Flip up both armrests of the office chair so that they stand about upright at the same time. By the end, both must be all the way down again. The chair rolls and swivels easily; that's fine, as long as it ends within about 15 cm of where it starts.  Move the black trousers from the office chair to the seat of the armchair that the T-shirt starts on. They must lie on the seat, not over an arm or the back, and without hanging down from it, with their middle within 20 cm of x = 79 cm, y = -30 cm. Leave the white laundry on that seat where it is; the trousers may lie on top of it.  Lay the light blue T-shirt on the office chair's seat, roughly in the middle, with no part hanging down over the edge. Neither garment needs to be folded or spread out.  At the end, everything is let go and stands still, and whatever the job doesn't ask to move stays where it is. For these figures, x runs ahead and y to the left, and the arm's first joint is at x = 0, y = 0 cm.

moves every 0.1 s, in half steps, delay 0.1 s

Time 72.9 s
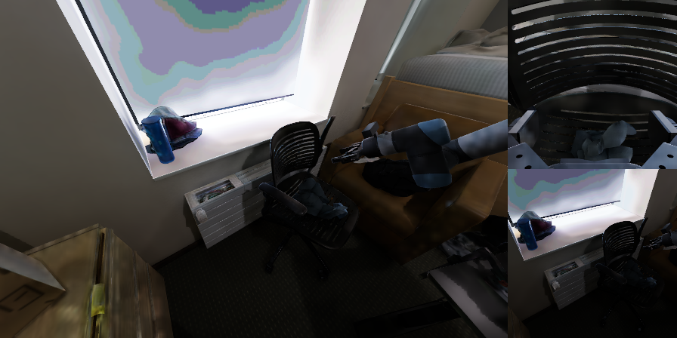C540 R591599393446567551569500573084

R591464624
R591468626502500498500
R589470629499500496500
R590472631499502494500
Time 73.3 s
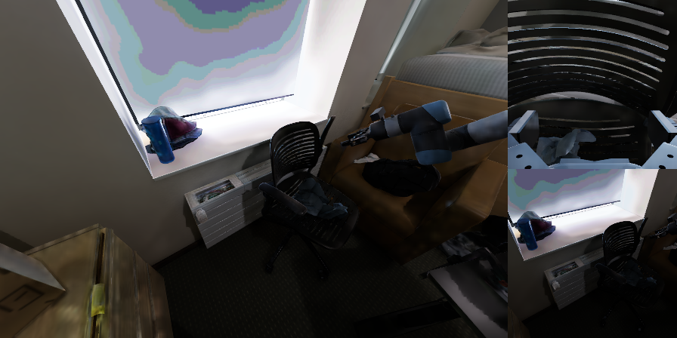C540 R607594415447567551569499573084

R590474631
R591478628497502496500
R586480621
R581482614497500496500
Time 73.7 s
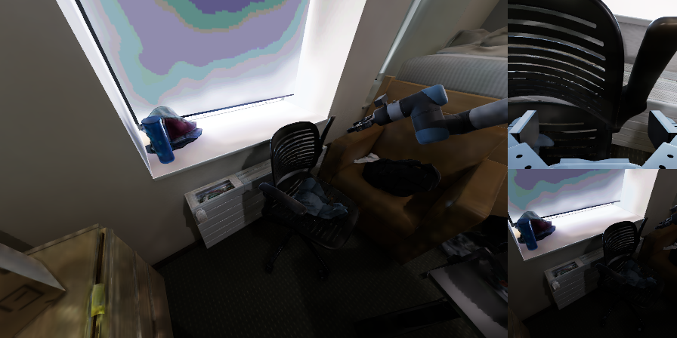C540 R623589438449569551569498572084

R561486586
R548492564
R525496531
R512500516
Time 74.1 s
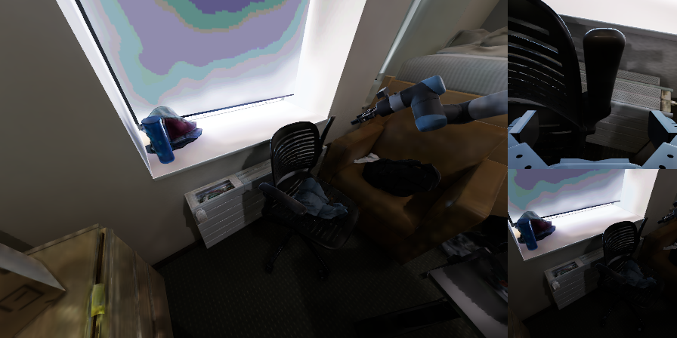C540 R633587452450570550569498572084

R505502503
R505502503
R504500501
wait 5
R484500516490502489491
R468498531483502480491
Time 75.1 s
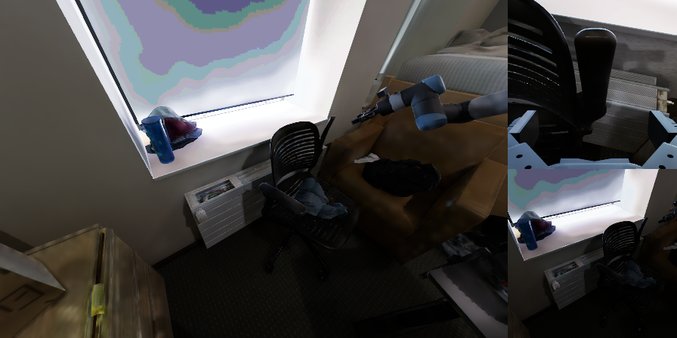C540 R634587454450571550569498572084

R440496559469504466492
R423498572462504459500
R423508572464504463500
R438524557472504472500
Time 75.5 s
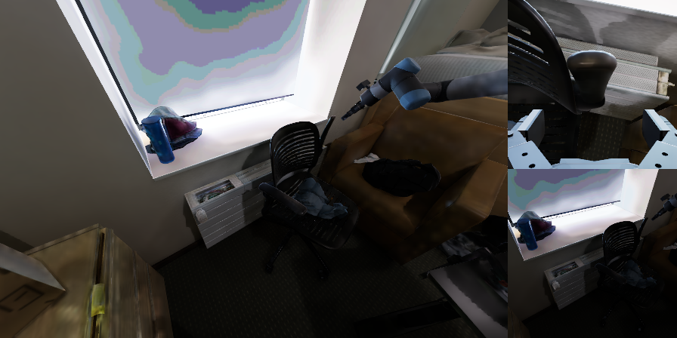C540 R624586464468588535570497571076

R455540541484502484500
R464550531490502489500
R475556520
R480554517
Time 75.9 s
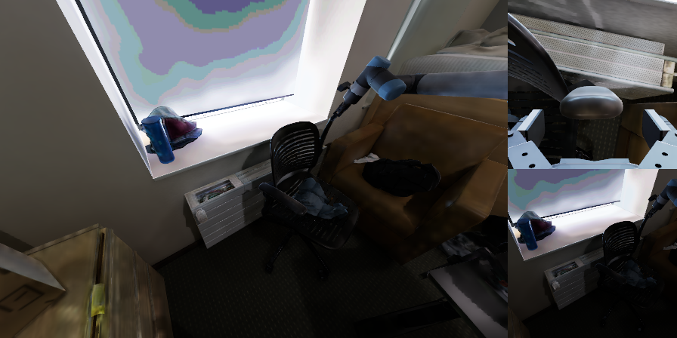C540 R617593472478594526571497570076

R487534508500500500460
R492516503500500500460
R496502499500498500460
R496502499500498500470
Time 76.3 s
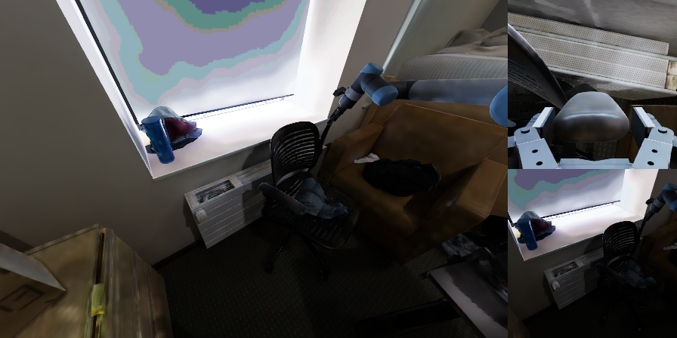C540 R615599474478594525572498570054

R495500497500500500481
R495500497500500500481
R495500497500500500481
R495500497
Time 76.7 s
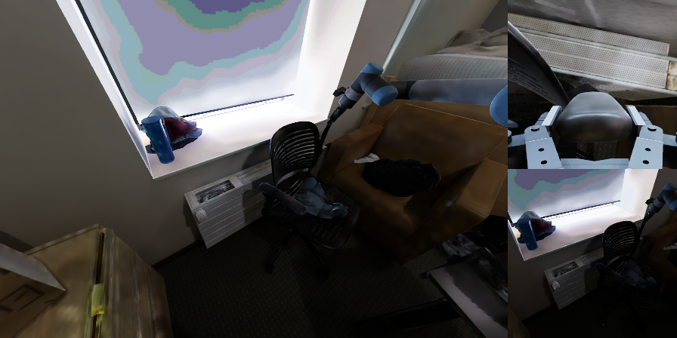C540 R615599474478594526572498570049

R495500497
R495500497
R495500497
R495500497
R495500497
R495500497
R495500497
R495500497
R495500497
R495500497
R495500497
R497500494502498502490
R501502492505498503490
R506504485507498507490
R509506480510500511490
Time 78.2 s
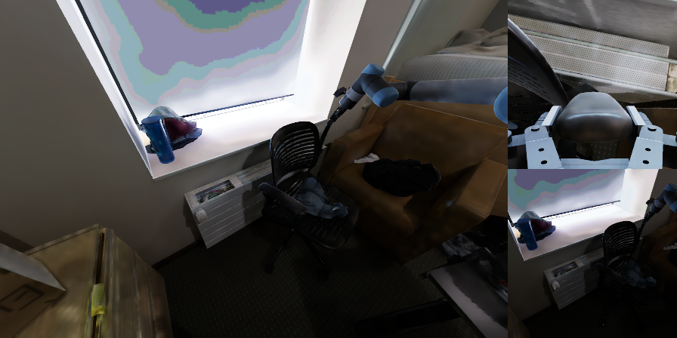C540 R615599473477593527571497570049

R514508474514500514490
R518510471519500518490
R527514464522498523490
R531518461524498525490
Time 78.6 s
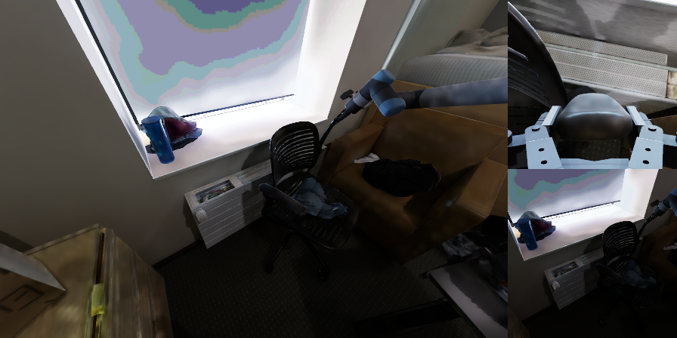C540 R618600469468587536571497570049

R542528452524500523490
R547536447521500521490
R552548442512500514490
R553556444505500507490
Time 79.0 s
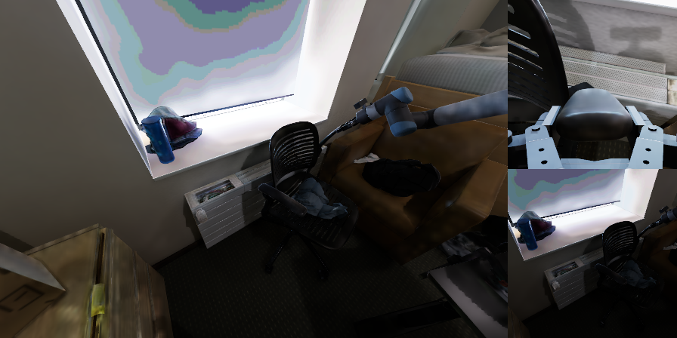C540 R626605461456576548572497570049

R549566448500502502490
R545572451500502502490
R540578456501500504490
R536584458
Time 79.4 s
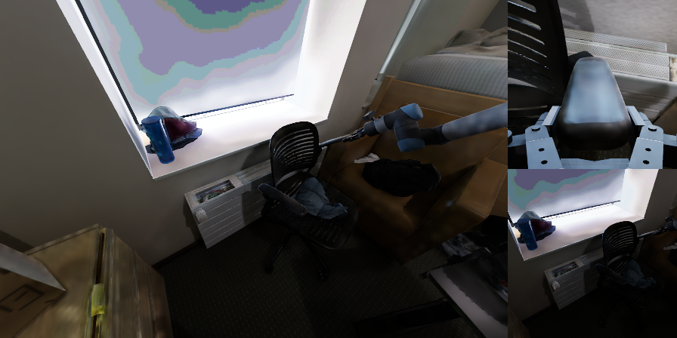C540 R635616452454573550572498569049

R528586468500500502490
R523582475
R516572482500500502490
R512564484
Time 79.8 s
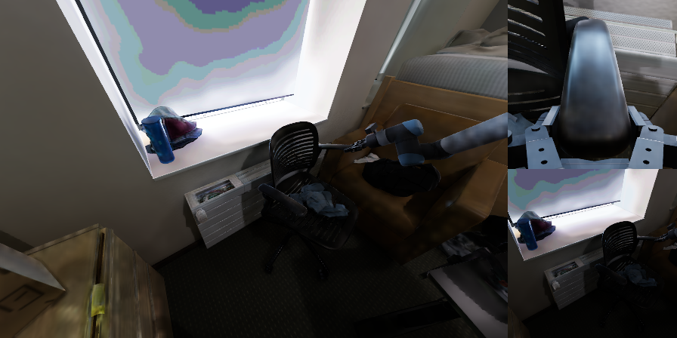C540 R640629447453572551572498569049

R508552489
R506544489
R503526493
R501516494
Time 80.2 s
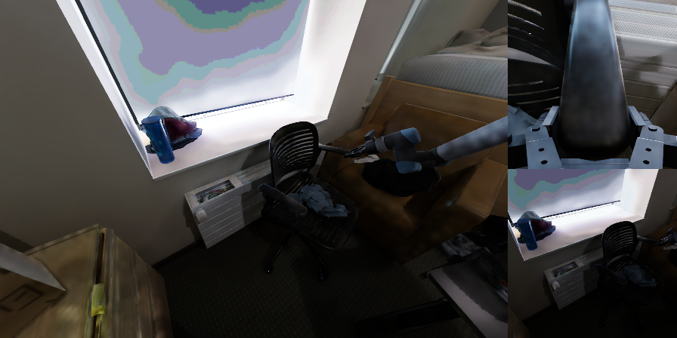C540 R641637446453572551572499569049

R499508496
R499508496
R499508496
R499506496
R500504498
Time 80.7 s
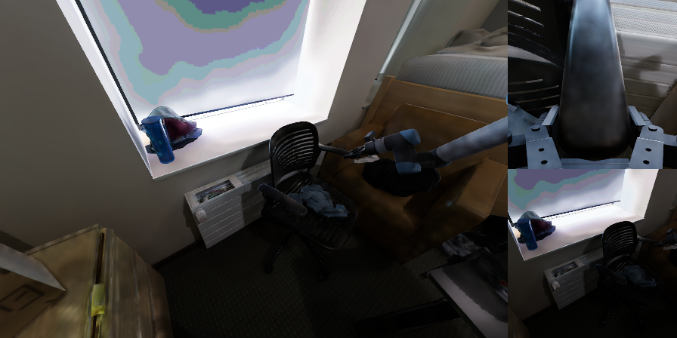C540 R641638445453572551572499569049

R500504498
R500504498
R500508498
R500510498
R500512498
R500510500
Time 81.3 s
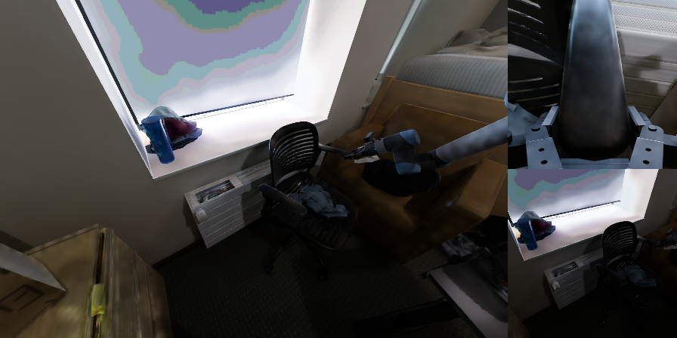C540 R641639445453572551572499569049

R500512500
R500512500
R500510500
R498510502
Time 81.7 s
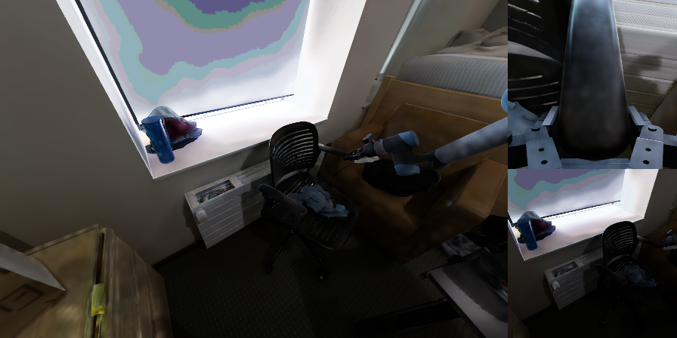C540 R641641445453572551572499569049

R498510502
R500510502
R500508500
R500510500
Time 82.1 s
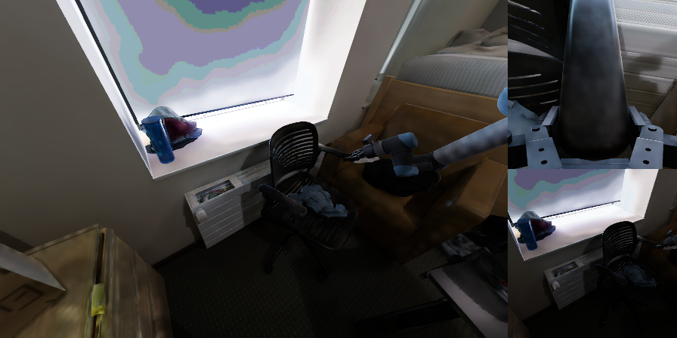C540 R641643445453572551572499569049

R500510502
R498510502
R498510502
R500510502
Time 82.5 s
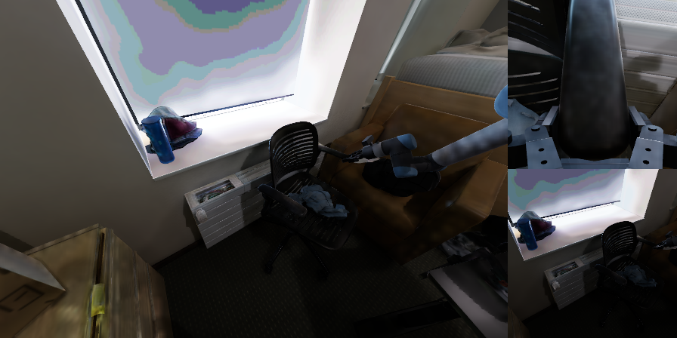C540 R641645445453572551572499569049

R500510502
R500510502
R500510502
R500508502
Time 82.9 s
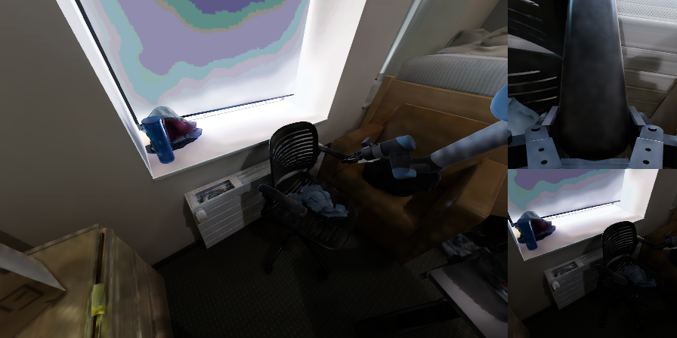C540 R641646445453572551572499569049

R500510500
R500514500
R500516498
R500500500500500500490
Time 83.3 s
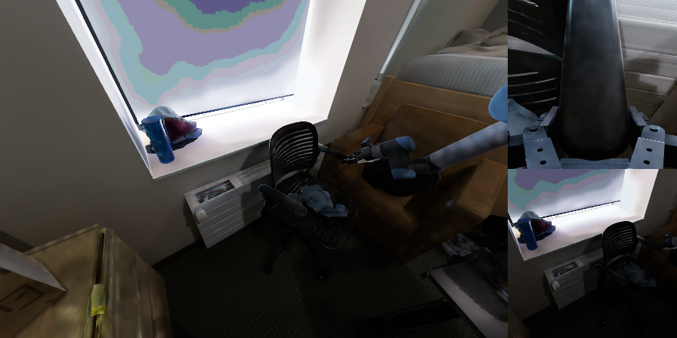C540 R641647446452571551572498569049

R500500500
hold
hold
hold
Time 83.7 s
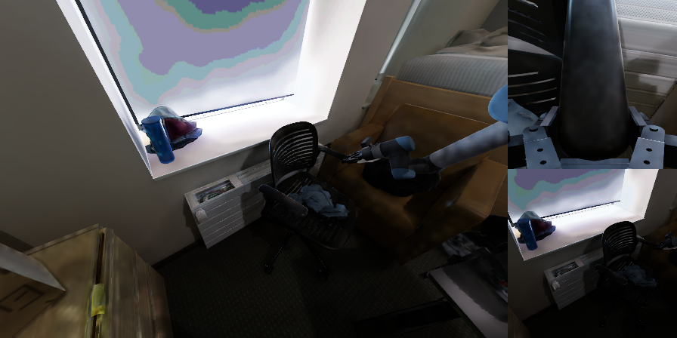C540 R641647446452571551572498569049

hold
R500502500500500500517
R500502500500500500517
R500502500500500500517
R500500500500500500510
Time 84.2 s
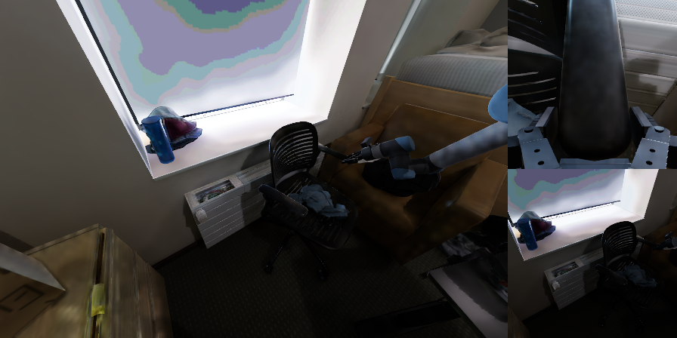C540 R641647446452571551572498569061

hold
hold
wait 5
R502476500500500500519
R504452497500500500519
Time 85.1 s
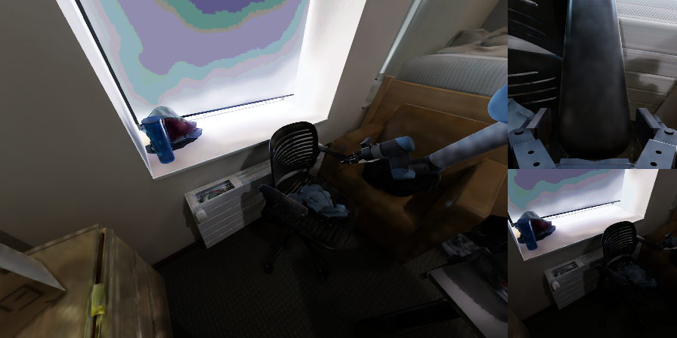C540 R641647445452571551572498569066

R507418491500500500518
R510402484502500500506
R513392466502496502500
R515394451502494502500
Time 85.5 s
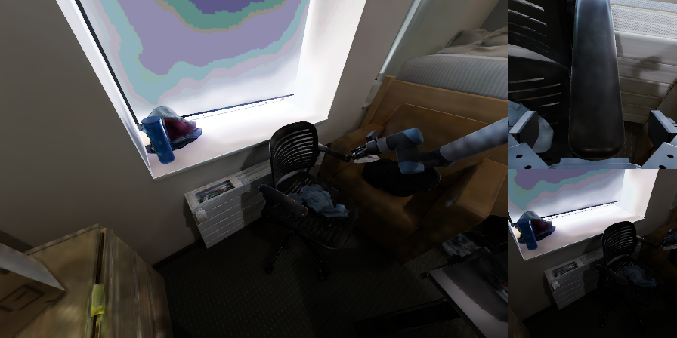C540 R642634443452572551572498570085

R519400422503490504500
R521406404503488504500
R522410388503486504500
R522408386503486504500
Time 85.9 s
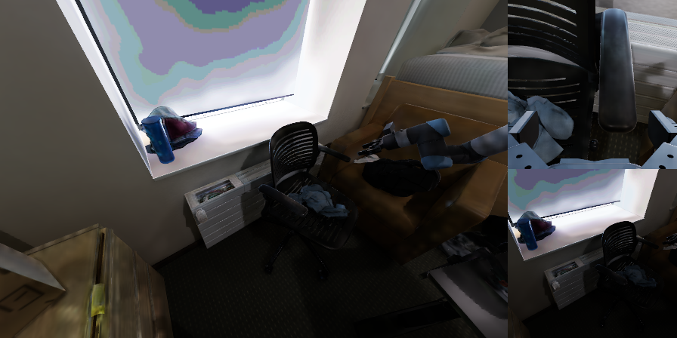C540 R645617428448570548567499574085

R524410383503486504500
R522410386503486504500
R522412388503486504500
R522412386503486504500
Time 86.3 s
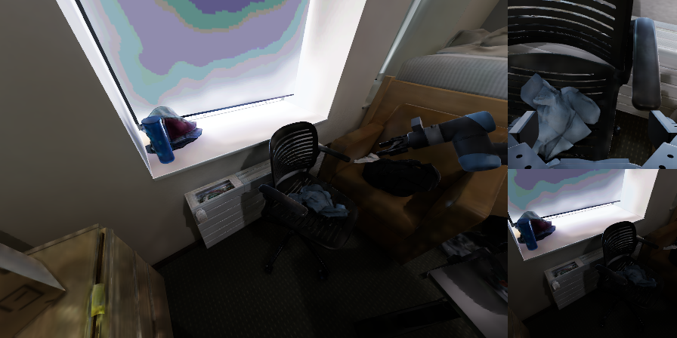C540 R649602407442569543560500580085

R521418392503488504500
R518424400502488502500
R514442427502492502500
R510456446502494502500
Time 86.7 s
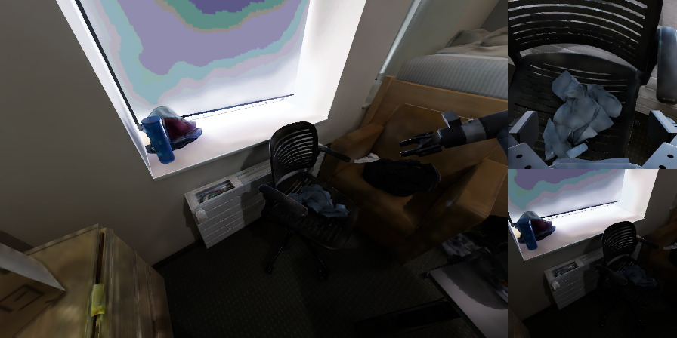C540 R652589387438568539554501584085

R506478475
R505488489
R502496502
hold
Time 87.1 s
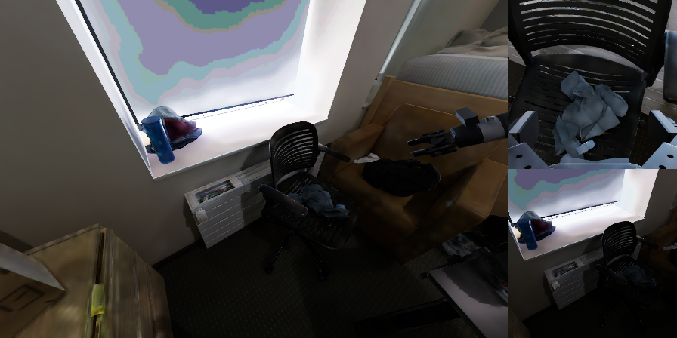C540 R653585383436567538552500585085

R500496500
hold
hold
hold
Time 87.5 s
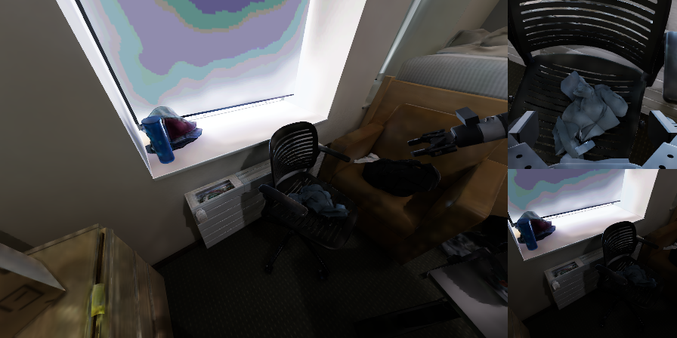C540 R653585383436567539552500585085

hold
hold
hold
hold
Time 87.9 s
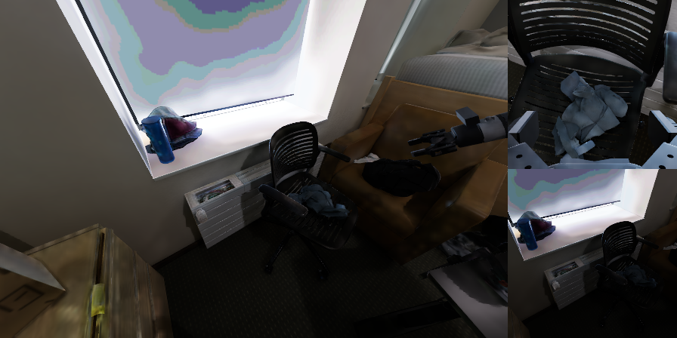C540 R653585383436567539552500585085

hold
hold
hold
hold
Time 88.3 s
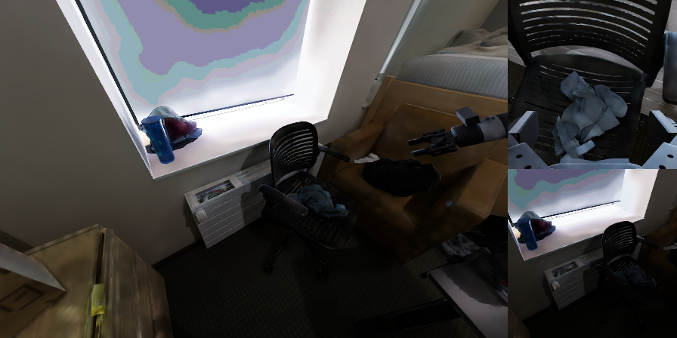C540 R653585383436567539552500585085

done
